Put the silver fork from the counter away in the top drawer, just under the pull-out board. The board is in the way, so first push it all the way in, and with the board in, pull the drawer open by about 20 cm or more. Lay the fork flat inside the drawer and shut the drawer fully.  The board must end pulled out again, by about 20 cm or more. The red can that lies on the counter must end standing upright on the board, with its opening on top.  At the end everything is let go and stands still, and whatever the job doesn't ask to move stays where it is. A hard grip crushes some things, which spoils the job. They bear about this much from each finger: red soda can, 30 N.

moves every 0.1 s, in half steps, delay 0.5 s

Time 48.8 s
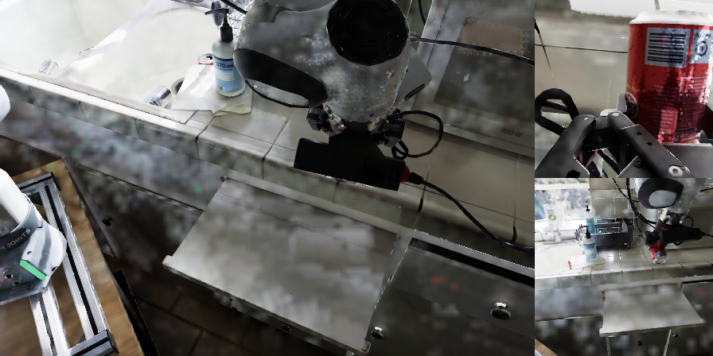C549 R536619372519583553406500534065e412522347

R481610419563502477500
R488628428556502481500
R497632435552502482500
R502624452537500488500
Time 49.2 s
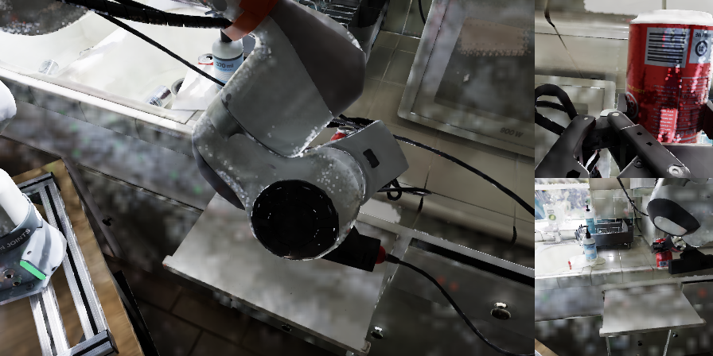C549 R531617358532555577407502537065e411523340

R506616466523500491500
R508596482511498496500
R508576493
R505556497
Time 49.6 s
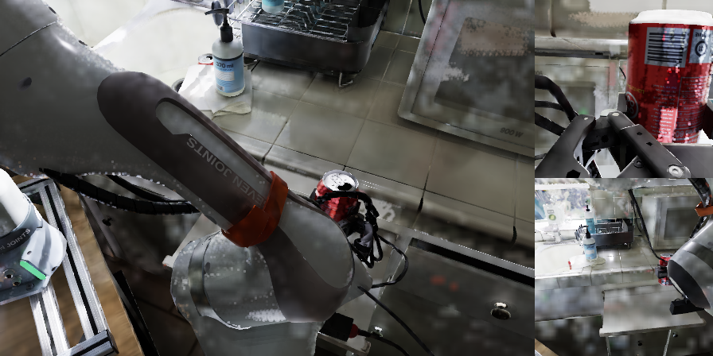C549 R527629347538523590408501539065e421533326

R501544497
R497534499
R494526501496498505500
R492522502496498505500
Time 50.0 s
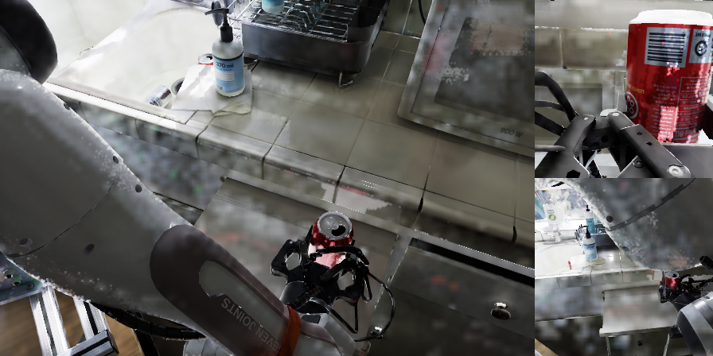C549 R527643342540509591408500540065e430547314

R490522503496498505500
R490522503496498505524
R490522503496498505524
R490522503496498505521
